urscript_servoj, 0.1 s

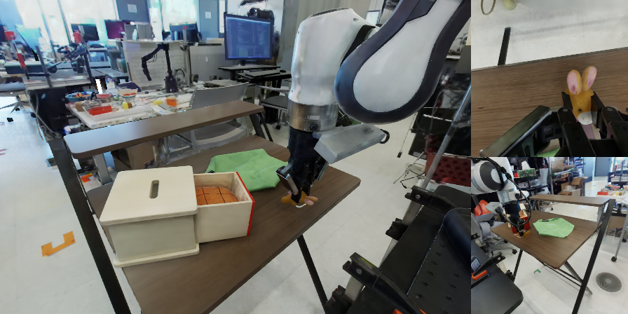R joints -8 35 9 -127 -28 160 31, 524 33 55, -1 -6 -100, 8 99 -6, 24. Camera 290 406 366, 69 -55 -47, -61 -79 2
servoj([-0.1399, 0.6134, 0.1613, -2.2114, -0.4834, 2.7918, 0.5330])
rq_move(186)

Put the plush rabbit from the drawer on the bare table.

servoj([-0.1457, 0.6780, 0.1647, -2.1442, -0.4808, 2.7950, 0.5090])
rq_move(255)
